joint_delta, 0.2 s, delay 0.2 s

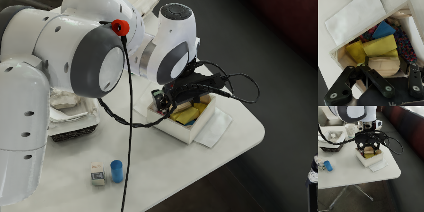R joints -27 37 -10 -109 5 147 -57, 506 -384 27, 0 -5 -100, -30 95 -5, 67. Camera -386 -210 1163, 62 -8 -78, -13 -99 0

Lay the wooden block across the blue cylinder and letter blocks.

R508404481450486454496460
